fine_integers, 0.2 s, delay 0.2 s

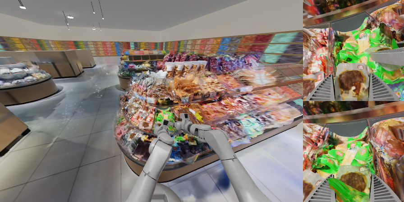R 608 -169 960, 77 31 -57, 26 -95 -17, 78. L 556 -58 966, 83 -4 -56, -19 -96 -21, 77. Base. Camera 53 25 1551, 84 -1 -55, 0 -100 1
60757,-16920,95983,-25535,-2232,-12921,7848,55588,-5791,96571,-26591,4125,-14178,7716,0,0,0

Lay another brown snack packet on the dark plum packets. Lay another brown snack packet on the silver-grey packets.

60757,-16920,95983,-25538,-2230,-12909,6406,55575,-5852,96635,-26595,4060,-14171,6305,-7,4,0
